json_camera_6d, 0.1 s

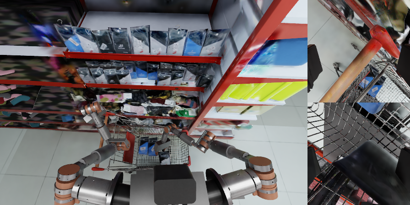R 57 462 1291, -18 84 51, 82 -16 55, 72. L -418 106 1091, -4 20 98, 76 -64 16, 72. Camera 1538, 0 -48 -88
{"right": {"position": [0.057, 0.462, 1.291], "rotation": [-0.544, -0.521, 0.657, 0.819, -0.159, 0.552], "gripper": 0.072}, "left": {"position": [-0.418, 0.106, 1.091], "rotation": [-0.654, -0.746, 0.127, 0.755, -0.636, 0.157], "gripper": 0.072}}

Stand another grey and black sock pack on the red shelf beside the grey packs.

{"right": {"position": [0.059, 0.467, 1.284], "rotation": [-0.670, -0.479, 0.567, 0.720, -0.233, 0.654], "gripper": 0.072}, "left": {"position": [-0.418, 0.106, 1.091], "rotation": [-0.654, -0.746, 0.127, 0.755, -0.636, 0.158], "gripper": 0.072}}
